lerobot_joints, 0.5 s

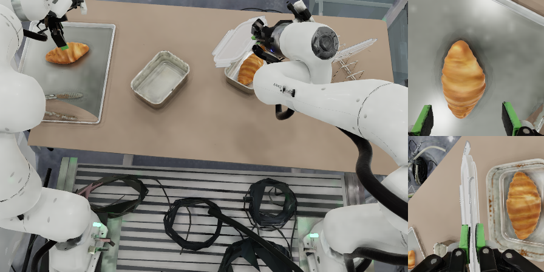R joints 8 -9 21 -142 19 174 51, 541 -129 196, 58 32 -75, -40 -69 -60, 5. L joints -8 9 16 -115 -3 124 77, 576 494 104, 0 0 -100, -93 -38 0, 74. Camera -149 10 1114, 37 1 -93, 5 -100 1
{"right_j1.pos": 8.1, "right_j2.pos": -9.2, "right_j3.pos": 21.4, "right_j4.pos": -141.8, "right_j5.pos": 18.8, "right_j6.pos": 174.5, "right_j7.pos": 50.8, "right_grip.pos": 7, "left_j1.pos": -7.7, "left_j2.pos": 8.7, "left_j3.pos": 16.0, "left_j4.pos": -115.2, "left_j5.pos": -2.6, "left_j6.pos": 124.1, "left_j7.pos": 77.5, "left_grip.pos": 91}

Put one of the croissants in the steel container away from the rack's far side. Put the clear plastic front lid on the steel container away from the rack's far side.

{"right_j1.pos": 8.2, "right_j2.pos": -8.7, "right_j3.pos": 21.3, "right_j4.pos": -141.6, "right_j5.pos": 19.0, "right_j6.pos": 174.8, "right_j7.pos": 50.6, "right_grip.pos": 0, "left_j1.pos": -6.8, "left_j2.pos": 9.4, "left_j3.pos": 16.3, "left_j4.pos": -114.3, "left_j5.pos": -3.2, "left_j6.pos": 123.7, "left_j7.pos": 81.7, "left_grip.pos": 92}
